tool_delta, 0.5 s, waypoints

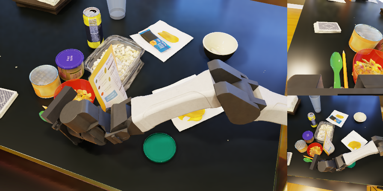R -212 699 475, -73 43 53, 51 -18 84, 14. Camera 712, 0 76 65, 100 0 0

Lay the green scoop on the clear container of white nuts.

R531501485500505501486
